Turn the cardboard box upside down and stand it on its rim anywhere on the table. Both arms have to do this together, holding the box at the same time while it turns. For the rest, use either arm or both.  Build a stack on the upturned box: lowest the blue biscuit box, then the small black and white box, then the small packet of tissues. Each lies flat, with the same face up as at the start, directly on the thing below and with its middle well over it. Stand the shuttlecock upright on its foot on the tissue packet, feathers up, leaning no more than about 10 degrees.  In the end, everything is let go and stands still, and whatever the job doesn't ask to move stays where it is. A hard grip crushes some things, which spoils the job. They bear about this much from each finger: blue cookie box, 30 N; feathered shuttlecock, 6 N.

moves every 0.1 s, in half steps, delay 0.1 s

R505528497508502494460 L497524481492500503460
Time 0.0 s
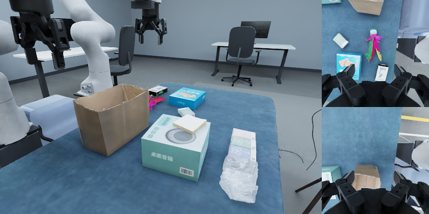C524 R432525359496600503409495542085e328437408 L488522467498600499410498543085e384436521

R509558496517504489460 L494548463487502506460
R514586493524504486460 L490572446481502511460
R511584495523502487460 L490570453482504509460
R512590497525502488460 L491578451482504509460
R516592499526502485460 L492578448481506511460
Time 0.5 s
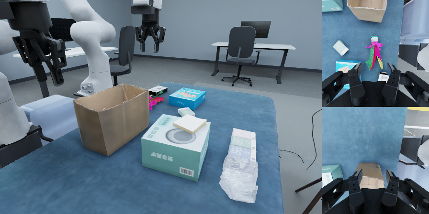C524 R433533358503599511410497544047e331435404 L487529461494600492410499543050e388435520

R519600499528502484460 L490584442478506510460
R516584499523502487468 L492572452482504509463
R516588499523502487478 L492574452481504511472
R519590499524502486488 L493576450481504511481
R519600499528502484500 L491584443478506510490
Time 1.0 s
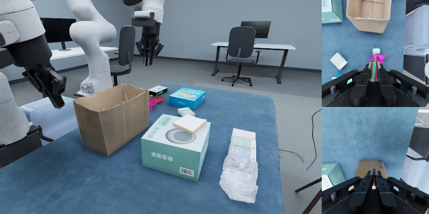C524 R436548357512596526411499546002e339432396 L486541452488597480411499545006e397432518

R513586498521502488500 L493572454482504509500
R514590503519502489500 L492578455482504509500
R517592508517502489500 L492580452481504508500
R521596513518502488499 L493584450479504509499
R514586510514500493499 L494576458486504507499
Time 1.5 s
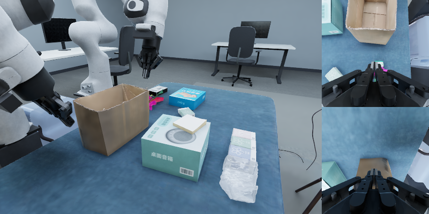C524 R440562359522589540413500549001e352429387 L484553442482593467411499546002e410429513

R507564500508498497499 L495572467489504505499
R506538491 L498564472491504504499
R508518487 L501554473492504503499
R508510490 L503548476494504502499
R506506494 L504540481494504502499
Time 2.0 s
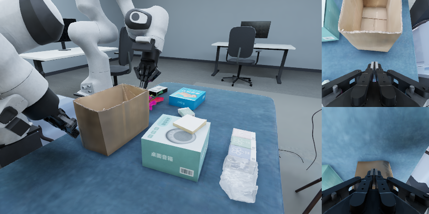C524 R440570360524587544413499549001e364429383 L481563436478589460412499547002e420429505

R502508496 L505536482
R501508497 L506532487
R501508497 L507530488497502499499
R501506497 L505528489
L505528489496502501499
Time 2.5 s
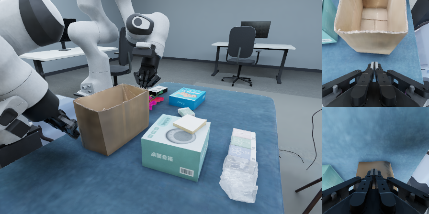C524 R441571360524586544412500548001e365429382 L480568433476587458412499548002e425429500

L504524492
L506520494
L505514497
L505510497
L503508498
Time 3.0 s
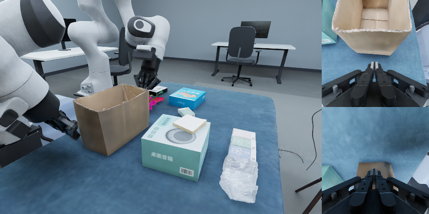C524 R441571359524587544412500548001e366430382 L480570432475586456412499548002e427430498

L503508498
L503510498
L503508501
L503506501
hold
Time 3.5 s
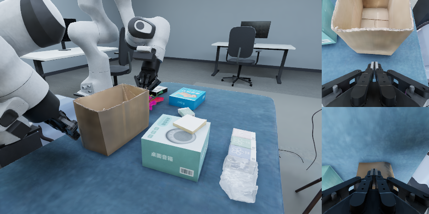C524 R441571359524587544412500548001e366430382 L481571432475586456413500549002e428430497

hold
hold
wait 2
R500506514500506500499 L496506486500504500499
R500514529500510500499 L491514472500508500499
R498518537500510500499 L491518465500510500499
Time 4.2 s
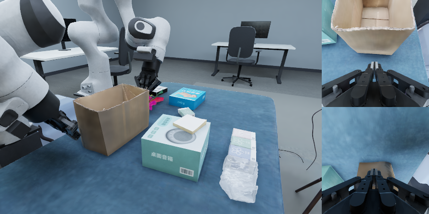C524 R441572360525586544413500550001e366430382 L481572431475586456413500550002e429430496

R496522544498508501499 L490524463502510499499
R499520542 L489524466503508501499
R506518537 L488522467
R508512533 L486516471
R510510529 L487510473
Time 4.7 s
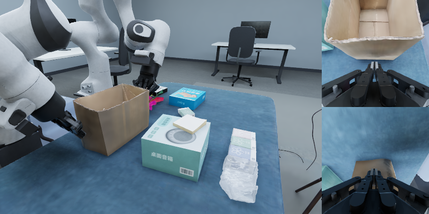C524 R442574366528586543416500554001e367430383 L479574425473587458415500553002e431431491

R512504535501498502499 L479502468498502501499
R513498544506496501499 L470494462496504505499
R512496547507494500499 L466490460496504505499
R515492558510492501499 L459486453494506509499
R517490565512492499499 L453484447495506511499
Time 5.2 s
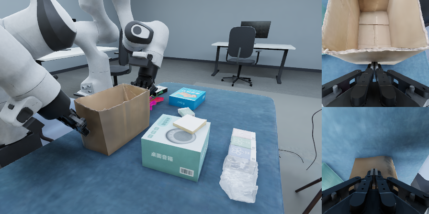C524 R444574368528586543416501555001e367429384 L477575423473586458416500554002e431432489

R521488570513490501499 L448482441493508512499
R517442568511490502499 L449436445495508511499
R513396566509490503499 L448390448495508511499
R511356560512492504499 L446348445496506512499
R510370561514494500499 L441360448494504513499
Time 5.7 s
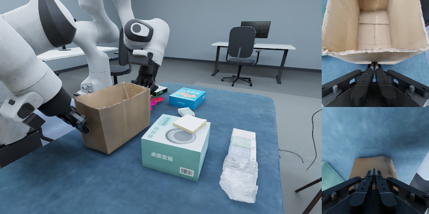C524 R444570368526587542415500553001e363429384 L479572422474587459416500555002e430431491

R503360558519496499499 L435346450492504517499
R497398564517494503499 L429386456495504518499
R496430565523492509499 L427418455497504524499
R496458563526492514499 L427446452498504530499
R497476557531492518499 L427462448500504536499
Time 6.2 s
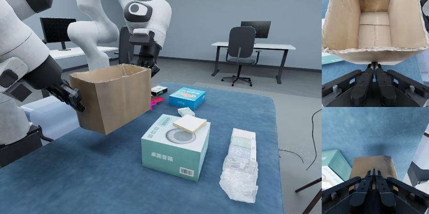C524 R445553365530584545416500555001e346430388 L479555419472585456416500554002e422429502

R500484553535490520499 L429468441501504540499
R503488551531490518499 L436470440500504536499
R506490556524490515499 L441472441500504529499
R508490559518488512499 L444474446498504523499
R509488564516488509499 L444472449498504518499
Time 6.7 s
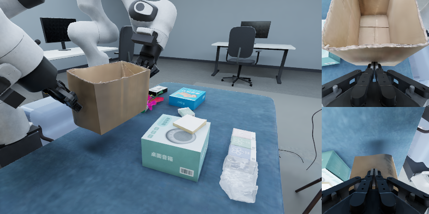C524 R444552364526581553417491555001e349430386 L477554418463582456416491553002e424429501

R507486565514488507499 L443470451498504518499
R506486566514490507499 L443470451497504517499
R507486568514490507499 L442470452497504517499
R507486568514490507499 L442470452497504517499
R507486568514490507499 L442470452497504517499
R503488551531490513499 L438470436496502534499
R501488533545492520499 L434472419497500550499
R500490514557494524499 L430474400496496563499
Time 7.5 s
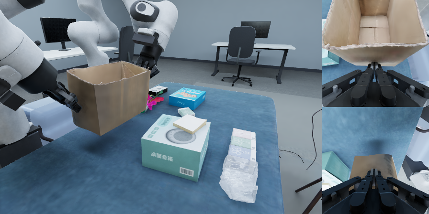C524 R443552363524579556418486555001e353430385 L476554417460580456416487552002e426430498

R506494498561496527499 L433478386497496567499
R511498491562498528499 L436482379498492569499
R513502487565498529499 L439482377499492570499
R514502486566498530499 L440480379501488569499
R514504486566500530499 L440478379501488569499
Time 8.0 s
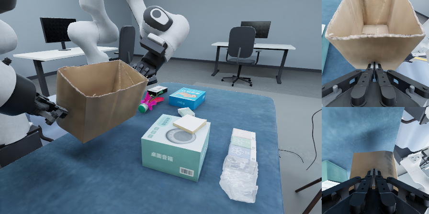C524 R439551352518562576424460551001e374432376 L472554406439563451421460547002e436434487

R514504486564502532499 L442476380501486569499
R516504487563504530499 L442472385501484569499
R513502491564508532499 L443472389502484568499
R516498494563510533499 L443470396501484567499
R517496503562514535499 L444468405503482565499
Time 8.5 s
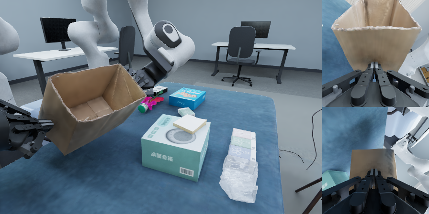C524 R436553340516541590436435541001e397444362 L468556394429540442434434536002e446441476

R518492509561514537499 L445468414503482565499
R522490522562516538499 L449466428505482564499
R524488532560516539499 L452466439506482563499
R523486542559518538499 L454466449508480562499
R523484549557520539499 L449464457508480562499
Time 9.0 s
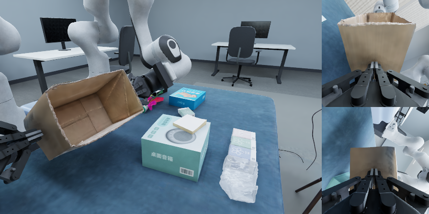C524 R434554333523522595454417531001e404456351 L466556387429521433451416525002e452446471

R523480552556520540499 L447464463510480561499
R524478554553522539499 L442462467511480560499
R521476556551522540499 L442462467513480559499
R518476560549524542499 L440460468515480558499
R517474561548524543499 L438458469516482557499
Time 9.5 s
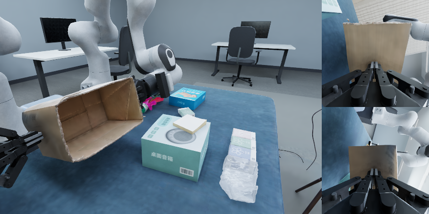C524 R434555333537508593479404517001e405461346 L466556386440507420476403510002e455448470

R515472562546524544499 L435452471515484555499
R515470562544520545499 L436448473520486554499
R515466562543518546499 L437446475521488553499
R516466567539514548499 L444446475524488551499
R515468569538512549499 L449448474528488549499
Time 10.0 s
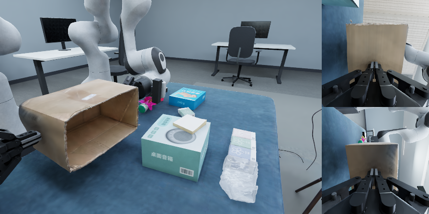C524 R434554333553503585507400499001e404460346 L464556386453501412506400495002e453446471

R520470569536514550499 L447448475529488548499
R521470568534514552499 L443448476531490547499
R521470568533514553499 L438448476531492547499
R521470568532514551499 L436450476531494547499
R521470568530512552499 L435450474533494545499
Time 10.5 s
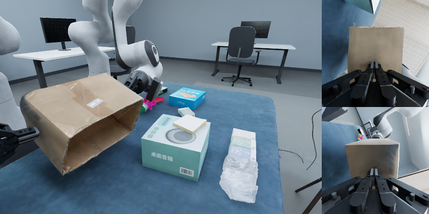C524 R433553333562511577539410482001e400452352 L466554385468509406537410478002e446440477

R522470569530512552499 L435448471533496545499
R524472568528512553499 L435448471534496544499
R523472571527510552499 L434446470534496544499
R525472573527508552499 L436446468534498544499
R521472575527506552499 L436446468534498544499
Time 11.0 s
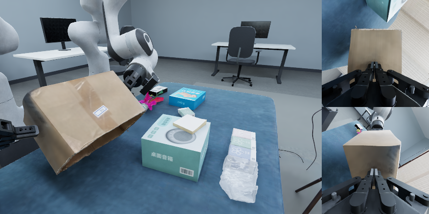C524 R434551332567527570562429468001e393442362 L466552385475525407561429464002e436435483

R519476579527502554499 L436452468536500543499
R516480581527500554499 L434458467536502543499
R517490583527498554499 L439470463538504542499
R517498580526498553499 L442480460538504542499
R517514580526498553499 L447498456538506542499
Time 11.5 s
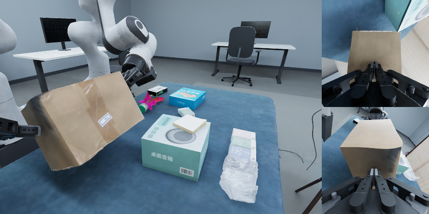C524 R436551331562543566577453458001e383435370 L466551386475541412577453457002e429432488

R518528577525496555499 L447510453541506543499
R518542577523496557499 L448528451541508543499
R520550573523494557499 L450540447541508543499
R519540572522492543499 L451532444529508533499
R520540569521490532499 L447530442518510527499
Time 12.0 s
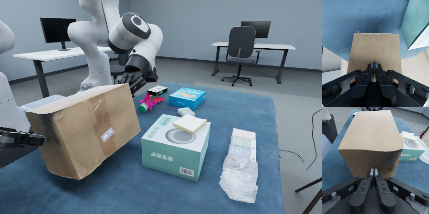C524 R436557332550558564585482450001e382434372 L467556387469557424586483452002e430432486

R518538570520488523499 L444526441509510521499
R518536570519488518499 L442520442505510518499
R521532570519490514499 L445512443504510517499
R524524568519492511499e553522508 L447504442503510515499
R526520567520494508499e550520510 L447496442502510513499
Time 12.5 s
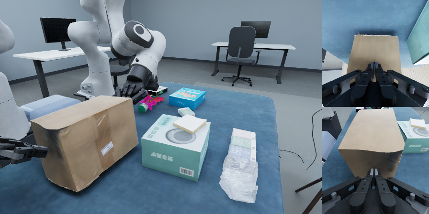C524 R436565332541564566587494451001e391438372 L468566387464562430587495451002e436436479

R527516569521494506499 L447494442500510514499
R525514570521494506499 L447492442499510513499
R525512570521494503499 L447492442499510513499
R523506571521492503499 L445488443499510513499
R520504573521492503499 L442488445499510513499
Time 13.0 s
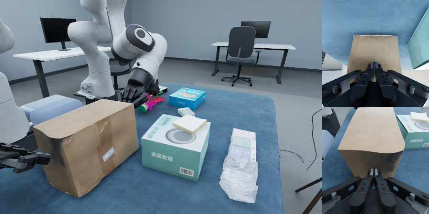C524 R436569331540565565587497450001e396440372 L468569386464563431587496452002e438437477

R518504574521492503499e529512512 L441488448499510513499
R518504574520492501499e528512513 L441488448499510513499
R518504574520492501499 L441488448499510513499
R518504574520490501499 L441488448499510513499
R518504574520490501499 L441488448499510513499
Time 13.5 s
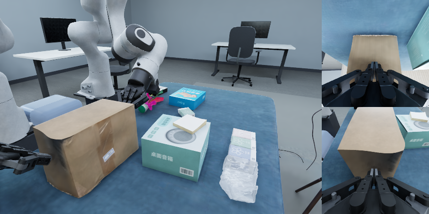C524 R437569331540565565586498450001e398441372 L469569386464563431588497452002e438437477

R518504574520490501499 L441488448499510513499
R518504574520490501499 L441488448499510513499
R518504574520492501499 L441488448499510513499
R518504574520492501499 L441488448499510513499
R518504574518492502499 L441488448499510513499
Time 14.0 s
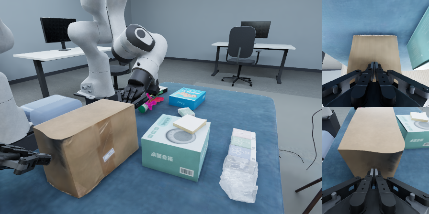C524 R437569331539564566587498450001e399441372 L469569386464563431588497452002e438437477

R512502554514494500499 L457490464499508510499
R504502535510494501499 L471492478498506508499
R498502516507496500499 L484492494499504506499
R492500498504498499499 L497494507499502503499
R488500486503500501499 L507496517
R483500475501502502499 L515496526500500500499
R478474467500500500499 L529484548
R474448465502496499499e490494499 L538472568
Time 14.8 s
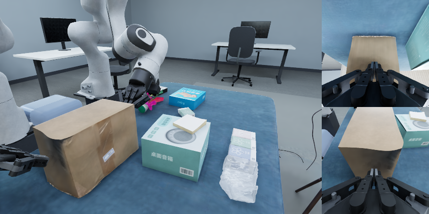C524 R436568329540565564586497449001e398441372 L470569387465563430588496453002e439437477

R472424466503492498499e475486502 L541460583
R475434481504492499499 L523456567
R482430495502484496499 L521460570499504503499
R487424509503476493499 L520468573502504503499
R488414515502470489499 L527474583505504504499
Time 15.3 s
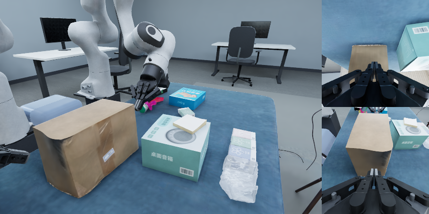C524 R433558322541565564587492452001e395439372 L480567398467565431588494453002e439436482

R488430515502474492499 L518476567503502505499
R493430522501474490499e458480513 L522478569504502507499
R497428531501472490499e450478515 L523482574504502507499
R501424540501468487499 L530484581506504506499
R500440536502472492499 L520482566504502507499
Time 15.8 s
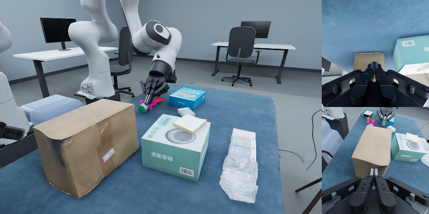C524 R435545323537563568592483465001e387436374 L488568410468567434587494452002e440435486

R508450548501472490499 L523482567503502505499
R515460558499472488499 L527482566503502505499
R521464570498468487499 L536484575505502504499
R514476560499474488499 L526482560503502505499
R518488563498474489499 L530484562503502505499
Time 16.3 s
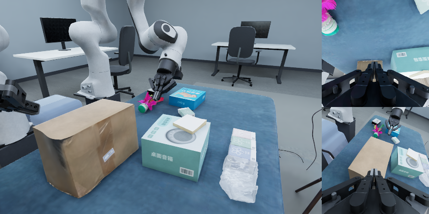C524 R439537330532561572595475479001e380433376 L496568421469570436587494452002e442435489

R520498566497474488499 L532486565503504505499
R526504574496470486499 L539490573506504506499
R518506563496476491499 L530490559504504507499
R519506564495474489499 L531494561504504507499
R522506565494472487499 L533500564504504507499
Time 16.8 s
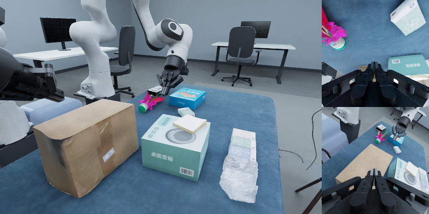C524 R447535341526560576593465495001e375432376 L505567434470572438587494451002e444435492

R526504572494470484499 L542502573506504506499
R519506557496476491499 L533502560504504507499
R521506560495476489499 L535502563504504507499
R527506562494474487499 L537502567506506506499
R532506570494472484499 L543504575505506504499
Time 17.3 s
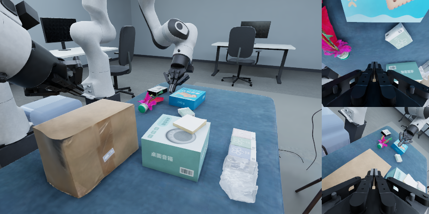C524 R453535352520560578589456511001e374431378 L513568446471575440587495452002e448436493

R526504557497478488499 L533502560503506505499
R527506559497478488499 L533502564503506505499
R531506561496476486499 L536504568503506505499
R537506567494474484499 L543504575505506504499
R529506555495478489499 L531502561503506505499
